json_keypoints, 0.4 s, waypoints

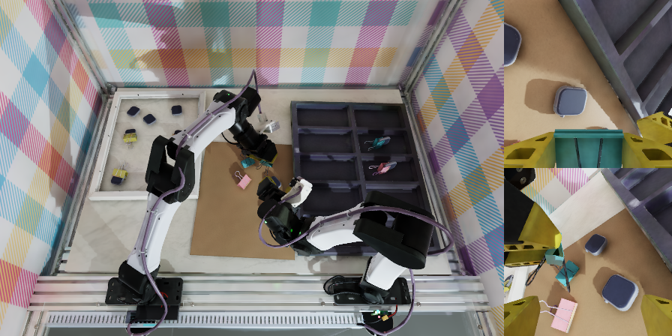R 280 -62 100, 94 5 -33, -16 -79 -59, 68. L 367 -29 106, -23 -55 -81, -52 -63 58, 41. Camera -167 10 960, 51 0 -86, 0 -100 -1
{"right": {"points": [166.3, -67.8, 138.8, 286.6, -27.0, 125.3, 272.5, -96.8, 73.9]}, "left": {"points": [394.7, 36.2, 202.7, 351.2, -48.8, 123.7, 383.2, -10.0, 88.3]}}

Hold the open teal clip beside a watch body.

{"right": {"points": [191.8, -52.7, 155.7, 312.7, -11.1, 156.8, 302.9, -74.7, 96.3]}, "left": {"points": [403.0, 28.0, 219.0, 368.2, -66.0, 148.6, 391.6, -37.1, 115.9]}}
